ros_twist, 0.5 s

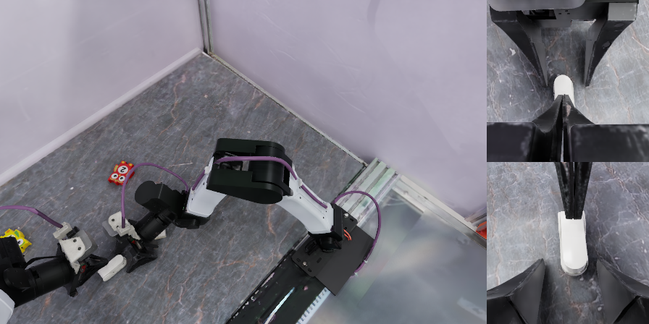R 326 86 18, 8 96 -27, 100 -9 -1, 55. L 331 114 77, -7 -81 -58, -100 9 0, 0. Camera -1 8 805, 34 -36 -87, -72 -70 1

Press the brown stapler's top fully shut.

right_twist: {linear: {x: -0.012, y: -0.059, z: 0.103}, angular: {x: -0.16, y: 0.02, z: -0.01}}
right_gripper: {position: 0.055}
left_twist: {linear: {x: 0.000, y: 0.000, z: 0.000}, angular: {x: 0.00, y: 0.00, z: 0.00}}
left_gripper: {position: 0.000}
